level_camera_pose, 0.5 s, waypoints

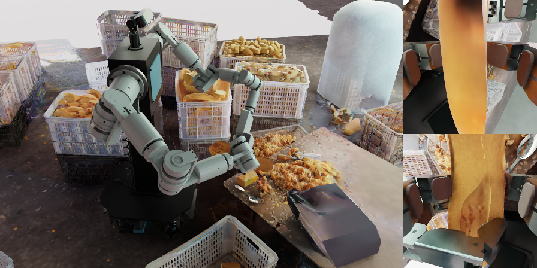R 234 1111 1404, 21 71 67, -35 69 -63, 55. L 157 1138 1379, -30 69 -66, -28 -73 -63, 22. Camera 1675, 0 56 83, 100 0 0
R559778601521571567465569437055 L539784595470569434472427437022

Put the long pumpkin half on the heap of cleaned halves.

R559778600521571567465569437030 L539785594471569434472428437012
